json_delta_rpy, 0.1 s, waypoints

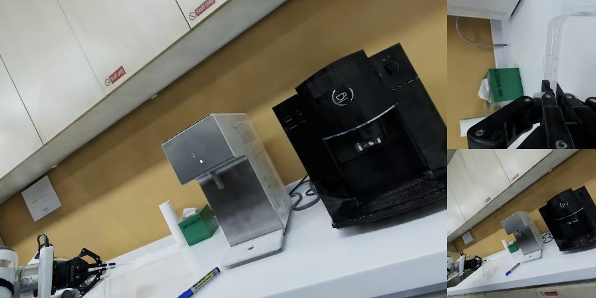R 600 431 136, 74 -54 -40, -38 16 -91, 5. Camera 31 -296 272, 93 36 3, 33 -82 -46

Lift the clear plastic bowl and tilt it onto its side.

{"arm": {"position": {"x": 11.4, "y": 14.2, "z": -1.7}, "rotation": {"roll": -2.9, "pitch": -11.5, "yaw": -3.7}, "grip": 0.00}}
